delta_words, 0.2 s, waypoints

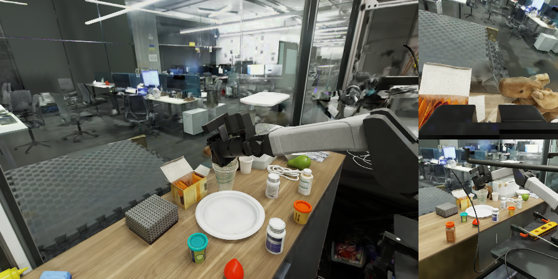R 11 332 639, -55 39 74, 72 -23 66, 2. Camera 472, -1 36 93, 100 2 0

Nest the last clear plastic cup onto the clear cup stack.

R down 1 near 1 tipaway 0 close 1
